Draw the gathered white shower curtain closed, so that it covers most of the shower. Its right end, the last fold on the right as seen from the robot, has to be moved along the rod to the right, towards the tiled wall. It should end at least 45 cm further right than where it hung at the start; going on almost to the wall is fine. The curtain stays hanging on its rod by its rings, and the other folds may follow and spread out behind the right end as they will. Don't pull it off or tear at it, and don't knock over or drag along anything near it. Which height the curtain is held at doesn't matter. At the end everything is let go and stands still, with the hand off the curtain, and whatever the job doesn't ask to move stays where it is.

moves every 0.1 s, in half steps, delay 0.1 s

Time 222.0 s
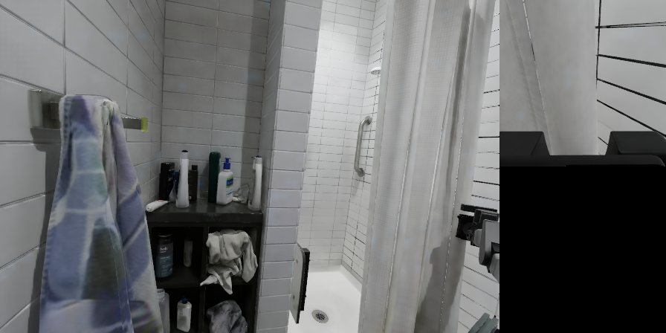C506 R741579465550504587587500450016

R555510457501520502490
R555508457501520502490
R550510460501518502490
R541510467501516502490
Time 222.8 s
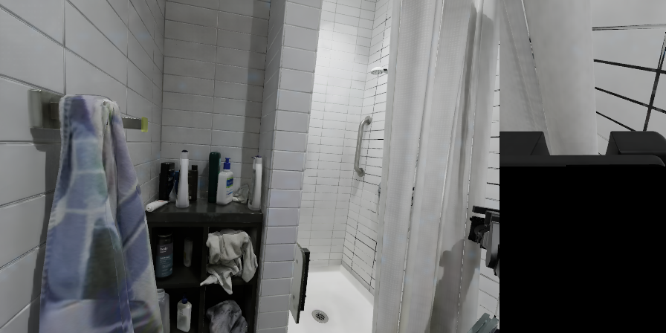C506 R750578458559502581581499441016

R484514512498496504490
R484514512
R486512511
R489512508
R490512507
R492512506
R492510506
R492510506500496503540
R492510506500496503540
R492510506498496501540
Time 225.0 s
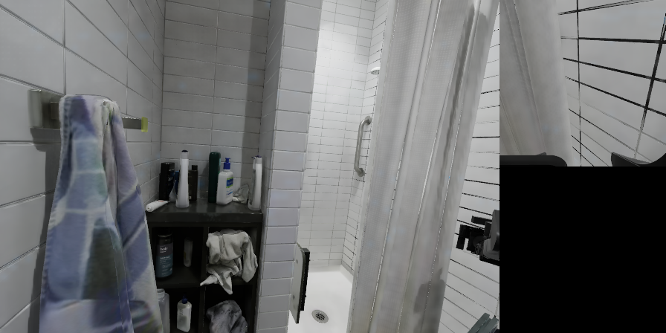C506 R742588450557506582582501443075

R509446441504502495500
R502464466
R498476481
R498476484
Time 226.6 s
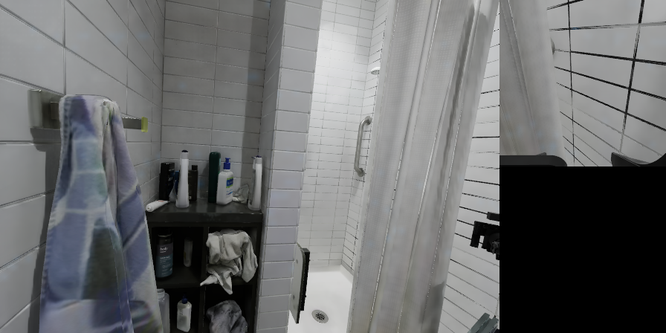C506 R743579440558503582582500442075

hold
hold
hold
hold
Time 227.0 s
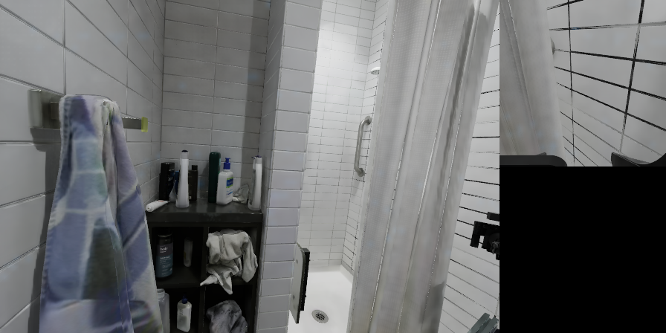C506 R743579440558503582582500442075

hold
hold
hold
hold
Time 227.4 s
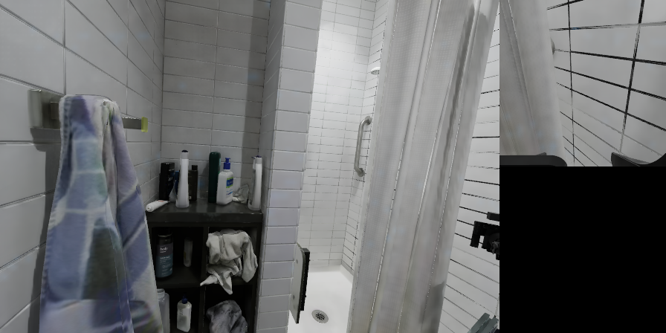C506 R743579440558503582582500442075

hold
hold
hold
hold
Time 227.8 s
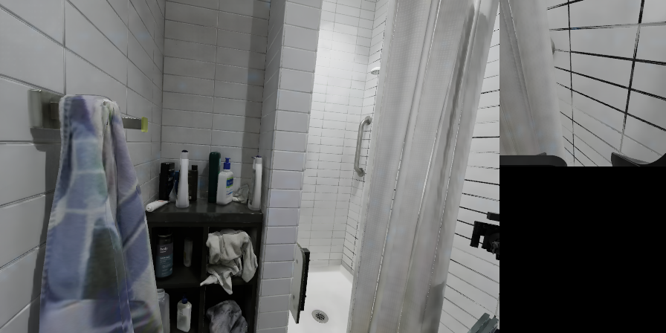C506 R743579440558503582582500442075

done
